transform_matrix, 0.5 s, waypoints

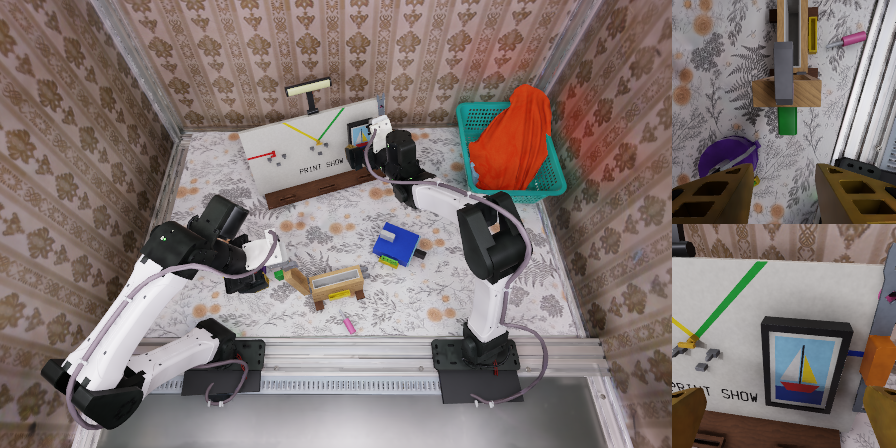R 517 -58 191, 86 42 -31, 44 -90 1, 91. L 131 180 227, 17 -37 -91, -96 -27 -7, 34. Camera -165 4 949, 49 2 -87, 0 -100 -3
right matrix: 0.273 0.441 0.855 0.517 0.144 -0.898 0.416 -0.058 0.951 0.010 -0.309 0.191; gripper: 0.091
left matrix: 0.225 -0.960 0.170 0.131 -0.887 -0.273 -0.372 0.180 0.403 -0.067 -0.913 0.227; gripper: 0.034

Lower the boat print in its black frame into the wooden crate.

right matrix: 0.279 0.319 0.906 0.550 0.088 -0.948 0.307 -0.057 0.956 -0.005 -0.292 0.189; gripper: 0.092
left matrix: 0.222 -0.960 0.168 0.131 -0.889 -0.270 -0.369 0.179 0.400 -0.068 -0.914 0.228
